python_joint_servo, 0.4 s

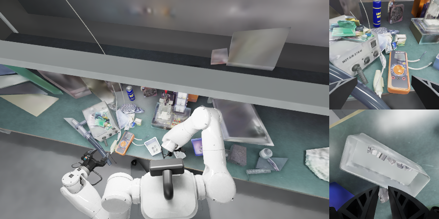R joints 17 -89 -57 -112 36 36 32, 297 -92 83, 13 -22 -97, 62 78 -10, 13. L joints 122 -80 -153 -120 3 29 -82, 258 421 212, 76 -29 -58, -35 -94 1, 90. Camera -42 0 1273, 49 -1 -87, -6 -100 -2
right.servo_j([0.298, -1.546, -0.999, -1.950, 0.628, 0.624, 0.557])
right.gripper.move(0.013)
left.servo_j([2.123, -1.396, -2.665, -2.087, 0.044, 0.508, -1.423])
left.gripper.move(0.090)

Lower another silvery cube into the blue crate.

right.servo_j([0.467, -1.268, -1.136, -2.091, 0.576, 0.451, 0.508])
right.gripper.move(0.000)
